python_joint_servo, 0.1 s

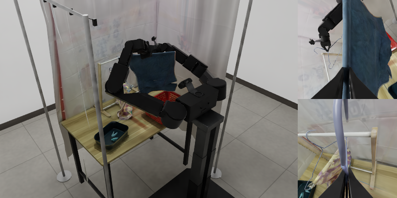R joints -81 33 51 -64 -83 -8 53, 809 -217 458, 77 47 -43, 36 -88 -32, 4. L joints 113 -30 -60 83 92 -64 -67, 497 33 630, 28 -73 -62, -62 36 -70, 9. Torso joints 80. Base. Camera -667 1067 1343, 62 -55 -56, -66 -75 0
right.servo_j([-1.420, 0.579, 0.886, -1.110, -1.451, -0.142, 0.917])
right.gripper.move(0.004)
left.servo_j([1.966, -0.526, -1.049, 1.450, 1.600, -1.110, -1.178])
left.gripper.move(0.009)
torso.move(0.080)
base.move(0.000, 0.000, 0.000)

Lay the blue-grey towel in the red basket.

right.servo_j([-1.396, 0.579, 0.933, -1.183, -1.338, -0.247, 0.830])
right.gripper.move(0.000)
left.servo_j([1.966, -0.526, -1.050, 1.450, 1.592, -1.110, -1.182])
left.gripper.move(0.000)
